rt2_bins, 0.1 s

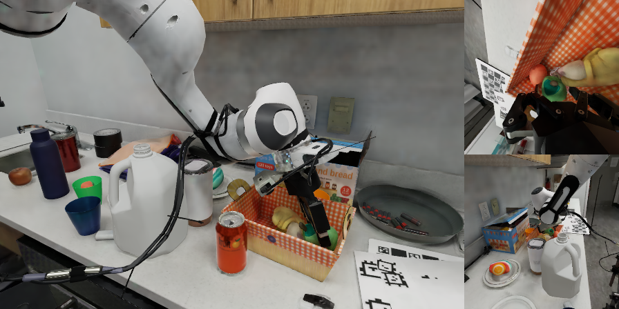R 652 -134 50, 3 -42 -91, 68 67 -29, 79. Camera 178 -348 448, 64 67 -38, 72 -70 -1

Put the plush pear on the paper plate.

0 128 128 128 128 128 128 26
